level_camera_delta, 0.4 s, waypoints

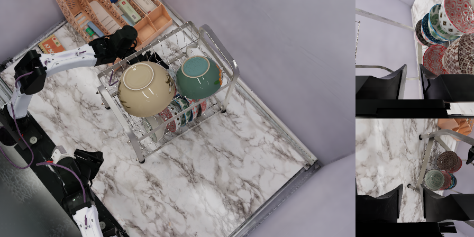R -294 1415 222, -4 69 72, 48 -62 62, 39. L -60 1396 541, 81 29 -51, -49 82 -30, 32. Camera 1592, 0 97 25, 100 0 0

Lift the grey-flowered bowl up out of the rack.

R501506498498499499499 L509523493500500500500
